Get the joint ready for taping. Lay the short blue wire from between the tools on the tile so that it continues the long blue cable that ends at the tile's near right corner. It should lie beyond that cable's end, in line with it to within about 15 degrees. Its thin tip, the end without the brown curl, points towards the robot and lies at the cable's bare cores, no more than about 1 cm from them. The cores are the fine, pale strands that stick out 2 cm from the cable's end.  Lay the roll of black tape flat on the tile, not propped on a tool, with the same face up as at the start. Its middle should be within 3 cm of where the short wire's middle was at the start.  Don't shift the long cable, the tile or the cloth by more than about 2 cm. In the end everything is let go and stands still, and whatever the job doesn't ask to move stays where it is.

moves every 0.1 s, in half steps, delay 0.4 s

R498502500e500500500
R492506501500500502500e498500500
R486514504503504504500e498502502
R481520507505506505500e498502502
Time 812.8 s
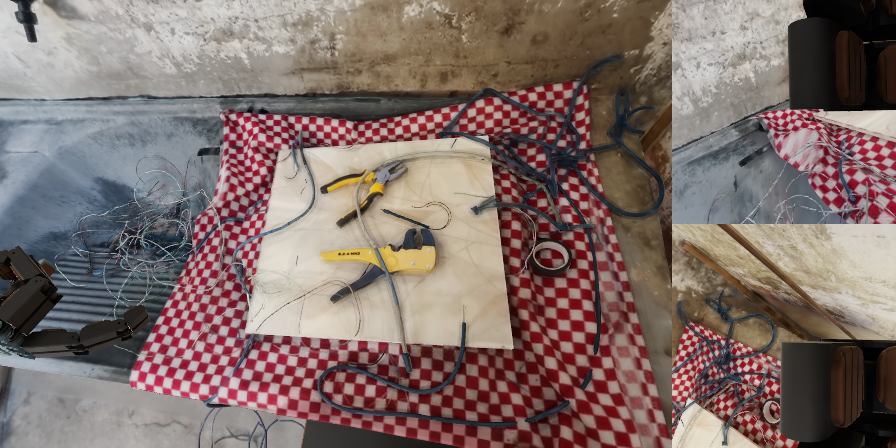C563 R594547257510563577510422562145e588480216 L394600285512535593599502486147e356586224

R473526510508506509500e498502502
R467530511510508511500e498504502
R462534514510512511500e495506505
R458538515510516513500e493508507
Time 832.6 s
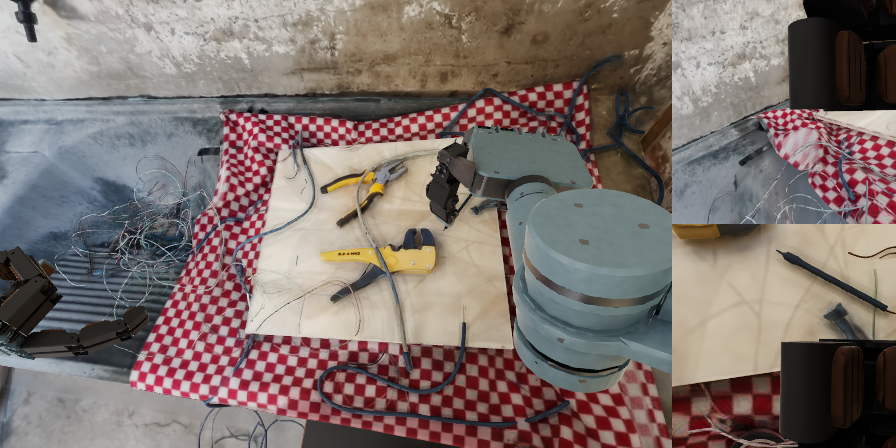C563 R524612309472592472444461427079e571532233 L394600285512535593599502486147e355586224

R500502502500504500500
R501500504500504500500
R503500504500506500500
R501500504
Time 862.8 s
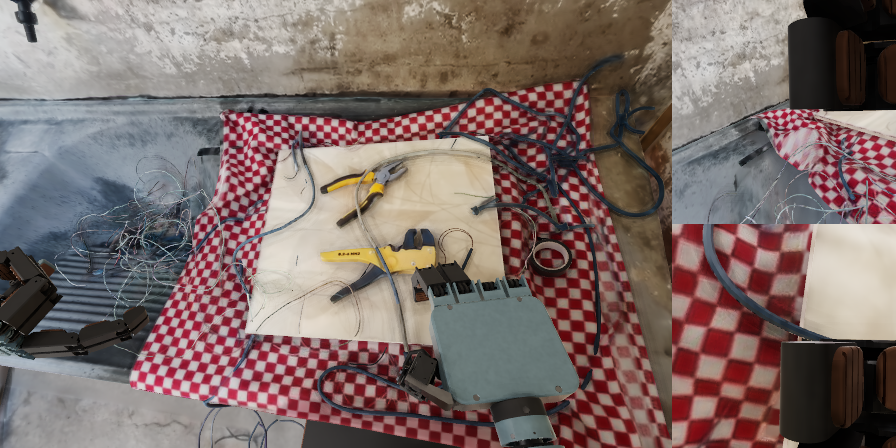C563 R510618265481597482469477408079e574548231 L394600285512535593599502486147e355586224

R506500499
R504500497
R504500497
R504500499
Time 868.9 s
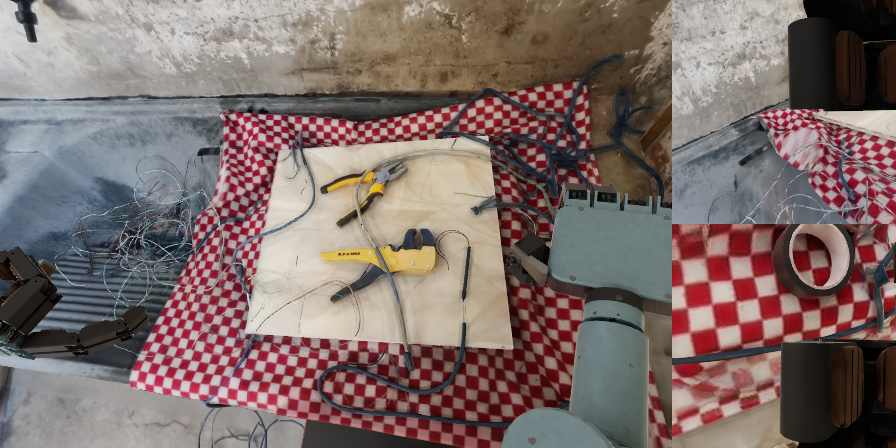C563 R552617290507599491427499431066e573538233 L394600285512535593599502486147e355586224

R498506500498506498500
R498504500498506500500
R500504498
R500504498500504498500
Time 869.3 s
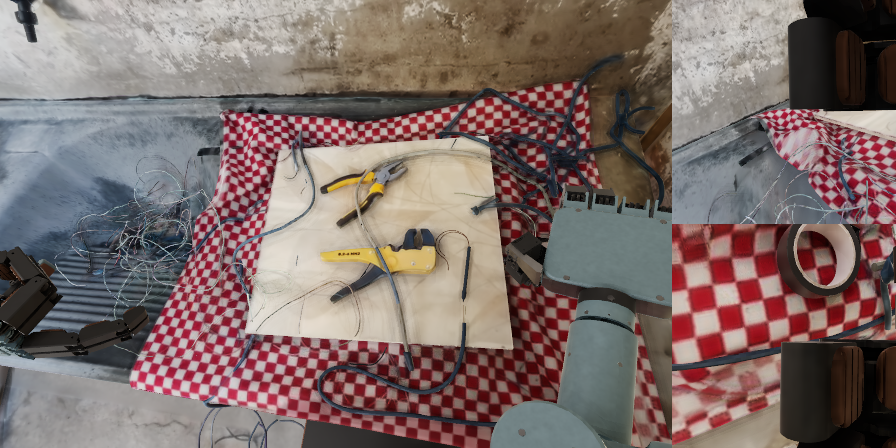C563 R552618290507599490425499434066e573541232 L394600285512535593599502486147e355586224

Re501516496
Re508512499
hold
hold
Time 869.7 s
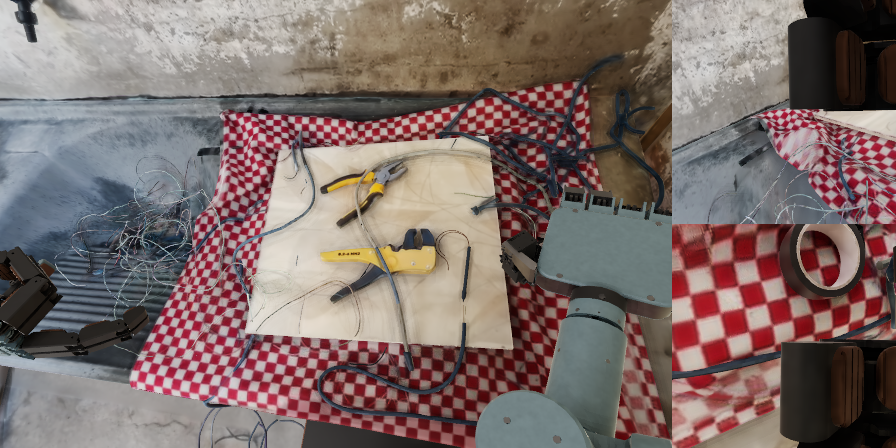C563 R552619290507599489422499437066e571542232 L394600285512535593599502486147e355586224

hold
hold
hold
R502512500
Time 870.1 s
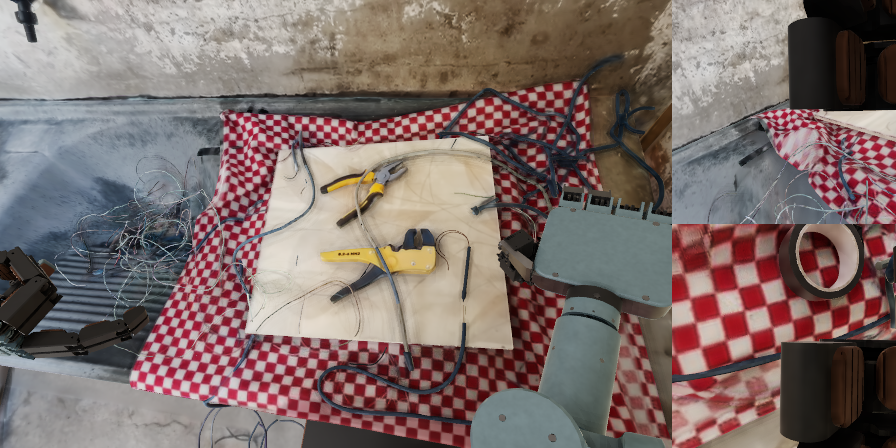C563 R552619290508599489422499438066e571544231 L394600285512535593599502486147e355586224

R506524499
R508526497
R506518497
R504518497
R504522497
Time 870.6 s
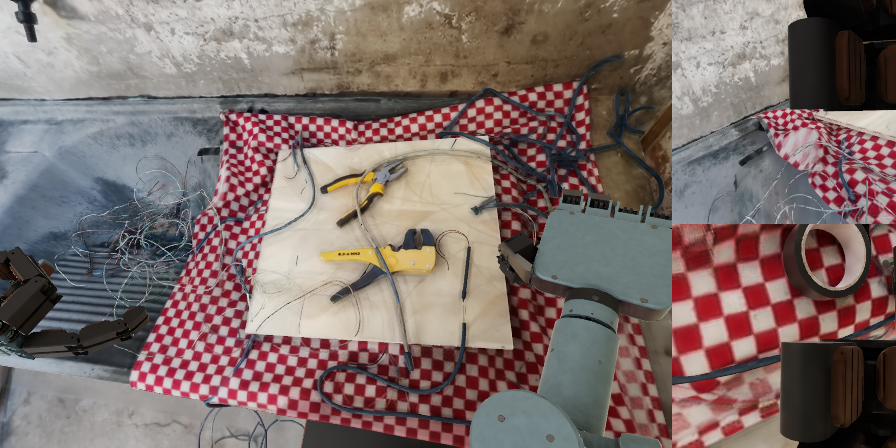C563 R552621290508599489422499438066e571545231 L394600285512535593599502486147e355586224

R502514498498500500463e509518494
R502504498498500500463e510510498
R502502498500500500493
R500502498500500500494
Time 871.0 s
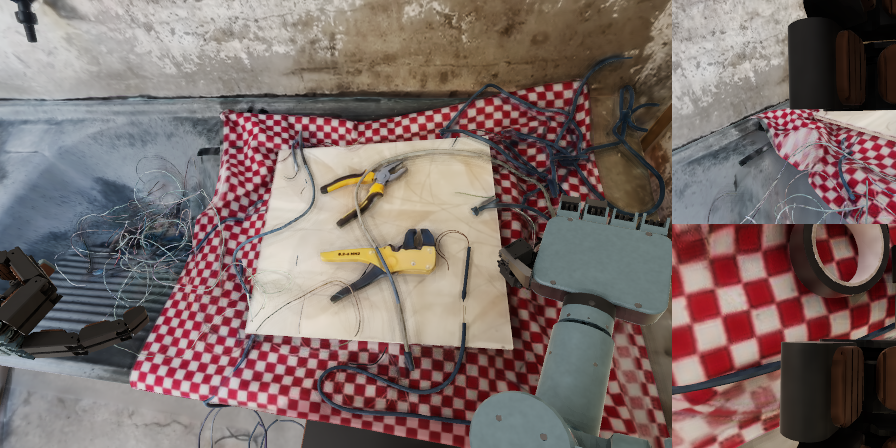C563 R553625290507599490422500438066e571549230 L394600285512535593599502486147e355586224

R500502500500500500494
R498490500
R496478501
R494472503500500500490
